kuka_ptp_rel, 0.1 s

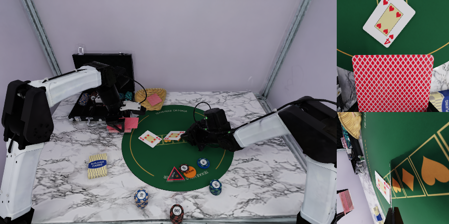R joints 36 112 53 24 -16 80, 371 -74 49, 48 69 -54, -32 -44 -84, 0. L joints -27 126 115 -75 10 62, 385 177 99, 0 -18 -98, -100 -3 0, 63. Camera -160 -6 637, 76 0 -65, 0 -100 1

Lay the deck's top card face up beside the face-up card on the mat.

R: PTP_REL {A1 0.06, A2 0.04, A3 0.13, A4 -0.26, A5 0.16, A6 0.09}
L: GRIP(57.4)
